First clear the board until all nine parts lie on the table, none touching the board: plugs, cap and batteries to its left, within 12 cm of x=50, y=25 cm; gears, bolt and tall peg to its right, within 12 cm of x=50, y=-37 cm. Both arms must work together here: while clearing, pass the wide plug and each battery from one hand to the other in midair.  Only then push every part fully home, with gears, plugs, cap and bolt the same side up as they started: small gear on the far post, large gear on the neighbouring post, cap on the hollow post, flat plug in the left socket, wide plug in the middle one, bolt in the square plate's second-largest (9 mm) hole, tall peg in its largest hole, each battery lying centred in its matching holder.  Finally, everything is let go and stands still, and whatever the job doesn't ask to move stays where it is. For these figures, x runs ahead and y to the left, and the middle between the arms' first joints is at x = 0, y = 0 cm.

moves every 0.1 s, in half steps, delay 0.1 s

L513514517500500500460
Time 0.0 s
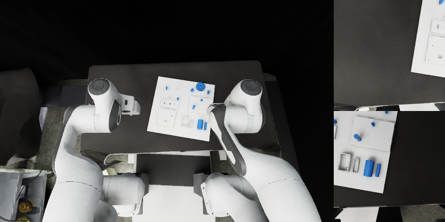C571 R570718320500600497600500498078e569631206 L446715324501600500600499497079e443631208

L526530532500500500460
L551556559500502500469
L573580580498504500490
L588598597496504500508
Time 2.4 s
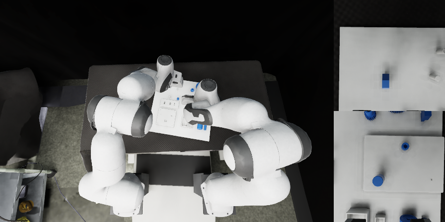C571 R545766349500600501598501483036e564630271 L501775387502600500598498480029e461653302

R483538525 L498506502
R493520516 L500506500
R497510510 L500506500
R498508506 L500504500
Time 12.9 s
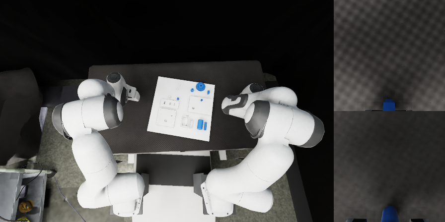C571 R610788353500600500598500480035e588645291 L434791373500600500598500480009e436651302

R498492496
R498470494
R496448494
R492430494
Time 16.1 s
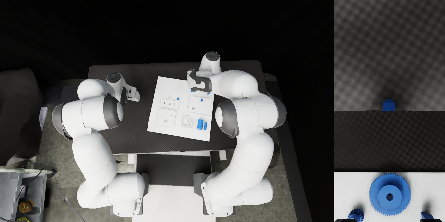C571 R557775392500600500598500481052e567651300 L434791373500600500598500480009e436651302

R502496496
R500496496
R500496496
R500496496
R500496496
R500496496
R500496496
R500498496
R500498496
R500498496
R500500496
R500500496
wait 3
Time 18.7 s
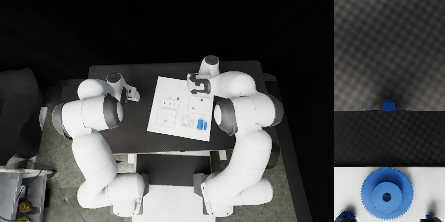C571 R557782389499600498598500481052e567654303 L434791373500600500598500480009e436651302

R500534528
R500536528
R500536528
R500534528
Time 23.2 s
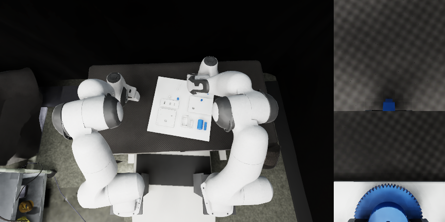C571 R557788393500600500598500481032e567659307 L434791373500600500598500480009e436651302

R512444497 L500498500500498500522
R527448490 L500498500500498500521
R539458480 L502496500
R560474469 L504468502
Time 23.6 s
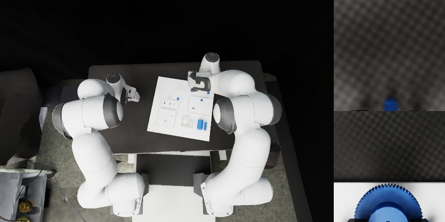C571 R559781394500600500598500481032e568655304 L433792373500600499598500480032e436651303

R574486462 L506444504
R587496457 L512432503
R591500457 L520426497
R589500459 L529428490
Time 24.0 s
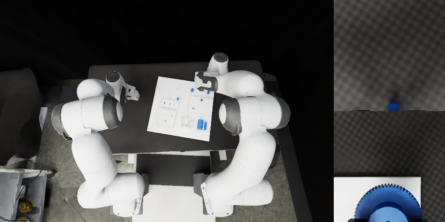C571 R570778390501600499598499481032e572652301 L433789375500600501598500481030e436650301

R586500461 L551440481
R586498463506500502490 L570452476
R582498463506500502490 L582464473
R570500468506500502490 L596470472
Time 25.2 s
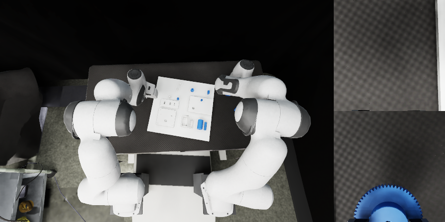C571 R599779380500600498598500480032e583648296 L463783374501600501598499479030e448646298

R516526493 L579472481498496504500
R514534495 L589472483498494504500
R512534499 L573472484498496504500
R510538501 L577474486498496504500
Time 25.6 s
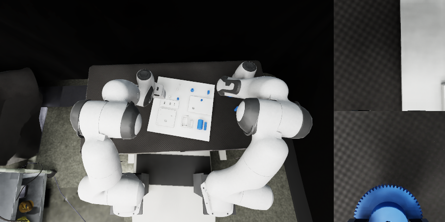C571 R602780378500600498598500481032e584649296 L476782372502600501598499479030e453646297

R508542502 L579474487496496504500
R506546504 L589476487496496504500
R504540506 L571478488498496504500
R504536506 L577482490498496506500
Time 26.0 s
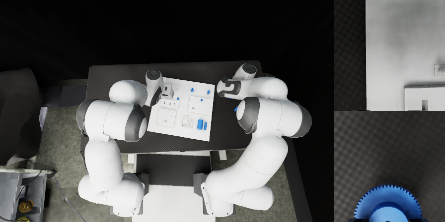C571 R603784377500600498598500481032e585650298 L488780371502600501598498478030e457646296

R504530508 L581486491498494506500
R503526510 L591486491498494506500
R503522510 L573488492498496506500
R503522512 L568490494498496506500
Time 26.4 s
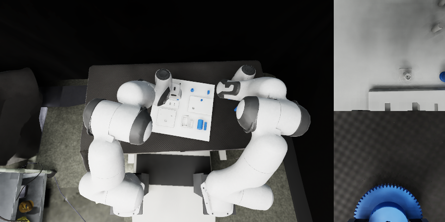C571 R603786376499600498598500481032e585651299 L500779370502600501598498479030e462647296

R505524512 L558490495498496506500
R505524512 L554490495498496506500
R505524512 L550490495498496506500
R503524512 L546490495498496506500
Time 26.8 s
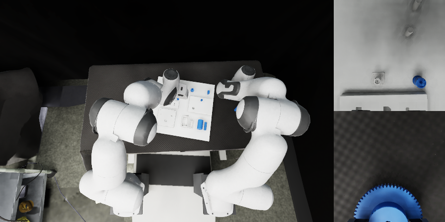C571 R603787376499600498598500481032e585652299 L509778370502600501598498479030e466648296

R503522512 L534490496498496506500
R503522514 L528490496500498506500
R503522514 L522490495500498506500
R503524514 L522490493500496506500
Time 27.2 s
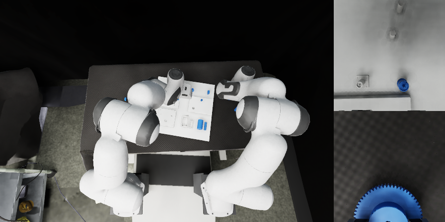C571 R603787376499600498598500481032e585652299 L514778370502600500598498479030e468649296

R503524514 L522490493500496506500
R505524514 L524488493498496506500
R505524514 L522488493498498506500
R505522514 L516488495498498506500
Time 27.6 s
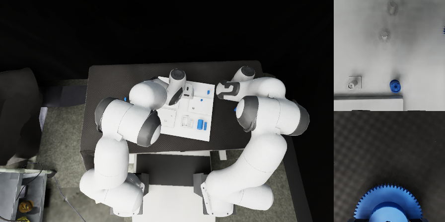C571 R603788376499600498598500481032e585653300 L516778370503600500598498479030e469650296

R505520514 L512490495500498506500
R503518516 L506490494500496506500
R503518516 L506490494500496506500
R503518512 L504490494500496506500
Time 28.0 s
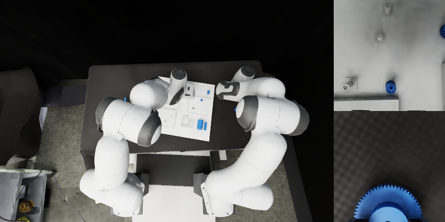C571 R603789377499600499598500481032e586653300 L517778370503600500598497479030e469650296

R504514508 L504488494500496506500
R502508504 L504490494500498506500
R500506502 L502490496
R498506500 L500492496
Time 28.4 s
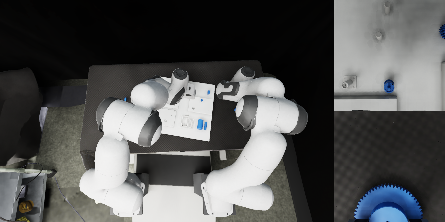C571 R603790378499600501598501481032e586654301 L518778369501600500598499480030e469650296

R498506500 L496492498
R498504500 L496494498
R498504500 L496494498
R498504500 L496496498
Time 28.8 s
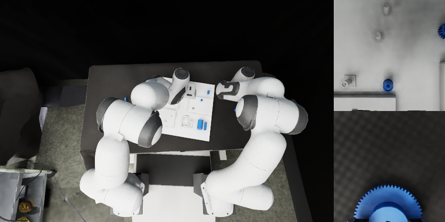C571 R603790378499600501598501481032e586654301 L519778369500600500598500481030e470650296

R498504500 L496498498
R498504500 L496500498
R498504500 L496500498
R498504500 L496500496
R498504500 L496500498
R498504500 L496500498
R498504500
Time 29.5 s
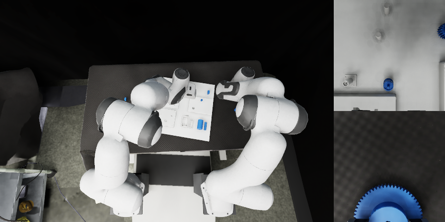C571 R603790378499600501598501481032e586654301 L518777369500600500598500481030e469650296

R498504500
R498504500
R498504500
R498504500
R498504500
R498504500 L502522504
R498504500 L502540506
R498504500 L503548510500500498500
R498504500 L507556512
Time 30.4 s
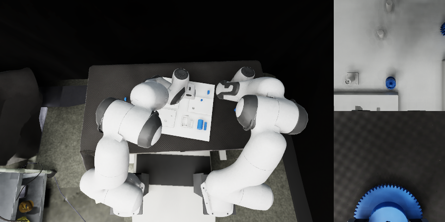C571 R603790378499600501598501481032e586654301 L517778369499600499598501481030e469650296

R498504500 L509556517
R498504500 L511552519
R498504500 L513546523
R498504500 L515540523
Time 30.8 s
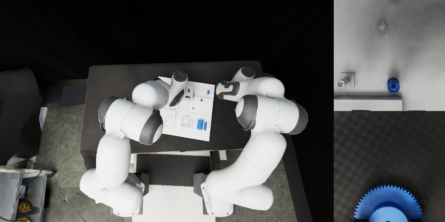C571 R603790378499600501598501481032e586654301 L517783368500600499598500481030e470652298

R498504500 L515532523
R498504500 L515532523
R498504500 L515532523
R498504500 L515534521
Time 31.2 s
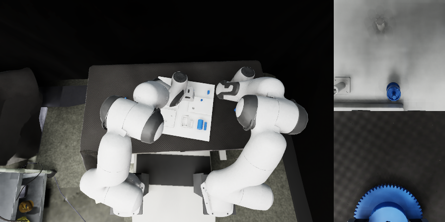C571 R603790378499600501598501481032e586654301 L517786369500600498598500481030e471655300

R498504500 L513530521
R498504500 L513526519
R498504500 L513522519
R498504500 L513518519
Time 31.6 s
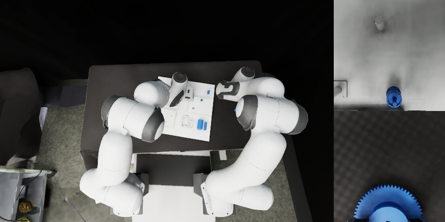C571 R603790378499600501598501481032e586654301 L517788369500600498598500481030e471656301

R498504500 L513518517
R498504500 L511516515
R498504500 L510514509
R498504500 L506508504
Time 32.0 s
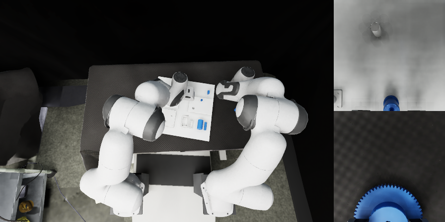C571 R603790378499600501598501481032e586654301 L518790371500600499598499481030e472658302

R498504500 L502502502
R498504500
R498504500 L498494500
R498504500 L498496498
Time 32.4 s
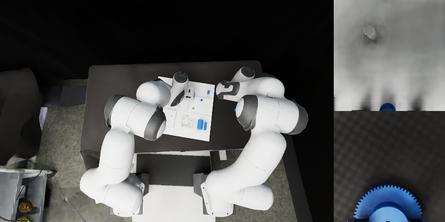C571 R603790378499600501598501481032e586655301 L519791372501600500598499481030e473659303

R498504500 L498496496
R498504500 L498496496
R498504500 L498496496
R498504500 L498496496
R498504500 L498496496
R498504500 L498496496
R498504500 L498496496
R498504500 L498496496
R498504500 L498496496
R498504500 L498496496
R498504500 L498498496
R498504500 L498498496
R498504500
R498504500
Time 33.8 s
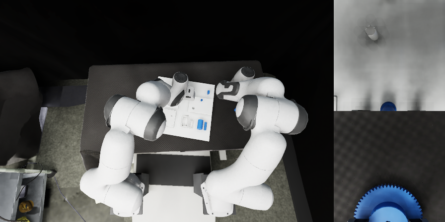C571 R603790378499600501598501481032e586655301 L519790372500600500598499481030e473659302

R498504500
R498504500 L500500500498500500471
R498504500 L500500500498500500471
R498504500 L500500500498500500486
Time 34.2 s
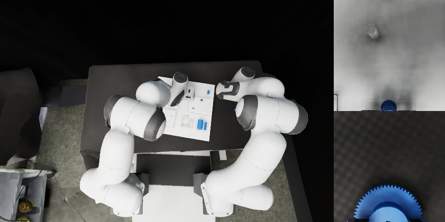C571 R603790378499600501598501481032e586655301 L519790371500600500598500481014e472658302

R498504500 L500500500498500500489
R498504500 L500500500498500500489
R498504500 L500500500498500500489
R498504500 L500486500
R498504500 L500470502
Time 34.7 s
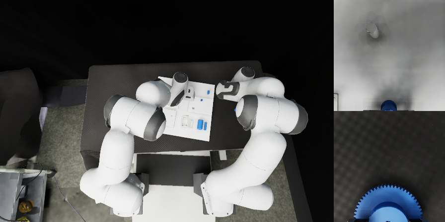C571 R603790378499600501598501481032e586655301 L519790371500600499598500481012e472658302

R498504500 L492454502
R498504500 L482442501
R498502500 L458450498
R498498500 L438460494
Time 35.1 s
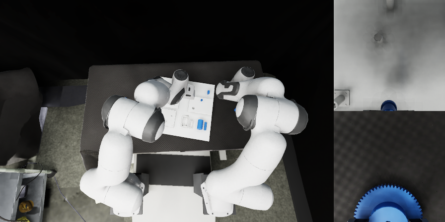C571 R603790378499600501598501481032e586655301 L517785372499600500598501481012e471655300

R498498500500500500520 L418478491
R498498500500500500520 L407490489
R498498500500500500520 L412496489
R498496500 L414498491
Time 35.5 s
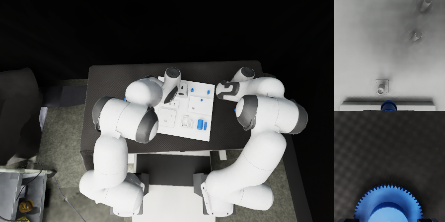C571 R603790378499600501598501481050e586655301 L505781372498600498598502480012e466651298

R498492500 L414498493502500494490
R498490500 L412498495504500494490
R498476500 L408496495504498494490
R498466498 L406496497504498494490
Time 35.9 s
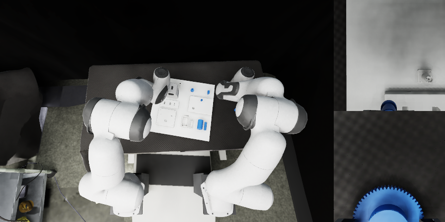C571 R603791378499600501598501481051e586655302 L491781372498600497598501480012e460648298

R496454496 L406496497504500494490
R490446493 L406496499504500494490
R482444491 L404496498504500496490
R477444487 L406496501504500496490
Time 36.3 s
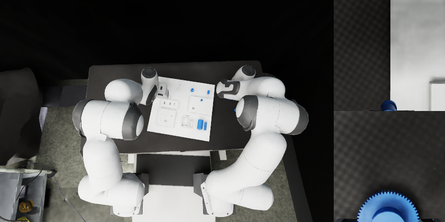C571 R604787380500600503598501481051e586654300 L477781371499600497598500480012e453646297

R463452484 L406496501504498496490
R453460481 L406498501506498496490
R449468479494502500500 L414498501506500496490
R429474482494504500500 L426502500506500496490
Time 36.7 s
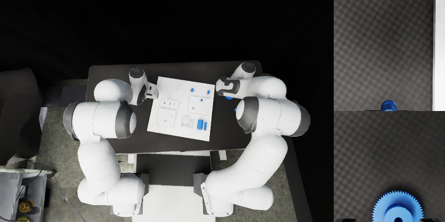C571 R600782382499600503598501483051e584651298 L462781371499600497598500481012e448645296

R411476483494506500500 L438506500504500496490
R411478485494506500500 L452508501
R405478484494506500500 L464516504506500496490
R403476484494506498500 L472526504506498496490
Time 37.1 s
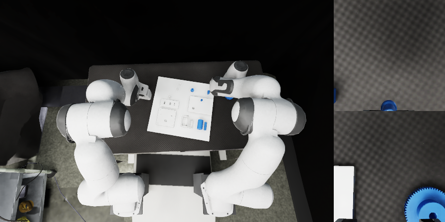C571 R589781383499600503599502483051e580650298 L452782371499600497598500480012e444645296

R405476484494506498500 L476532507506498498490
R403476484494506498483 L482542507
R403476486494504498483 L487546509
R407476487494504498493 L491548510
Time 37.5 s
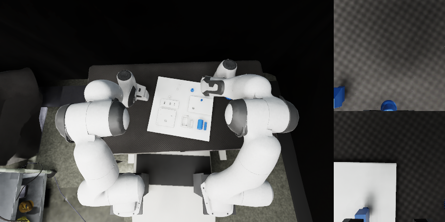C571 R575779384498600502598502483032e574649298 L448784370500600497598500481012e442645297

R407476489494506498509 L493542512
R406476491494506496500 L495536514
R410478495496506496500 L495528518
R436480494496504496500 L497522520
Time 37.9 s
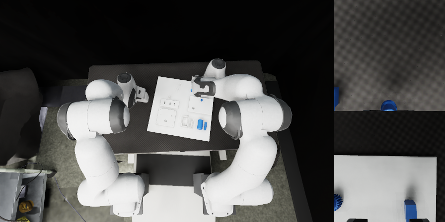C571 R561778384498600502598503483034e569648298 L448788369500600497598500481012e442648299

R446482495496504496500 L497520520
R456484493494504496500 L497520520
R458484494494504496500 L497522520
R460486494494504496500 L497522520
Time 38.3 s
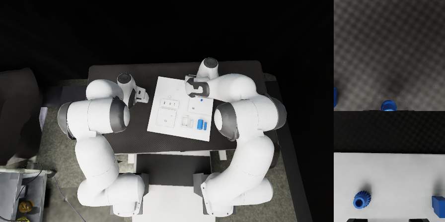C571 R552777385497600502598503483034e565648298 L448789369500600497598499481012e442648300

R464488494496504494500 L497522520
R474490494496504494500 L497520520
R478492493496504494500 L497520520
R482492493496504494500 L497520520
